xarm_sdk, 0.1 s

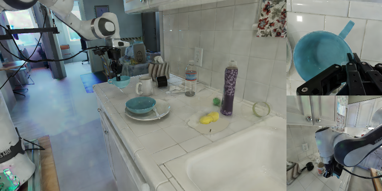R 552 221 120, -6 -16 -99, 1 99 -16, 4. Camera 185 -698 411, 46 80 -39, 85 -52 -8
arm.set_servo_cartesian([551.9, 220.9, 120.3, -170.7, -3.0, 178.7])
arm.set_gripper_position(43)

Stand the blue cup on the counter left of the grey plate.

arm.set_servo_cartesian([553.3, 254.0, 103.9, -170.2, -3.5, 177.2])
arm.set_gripper_position(4)
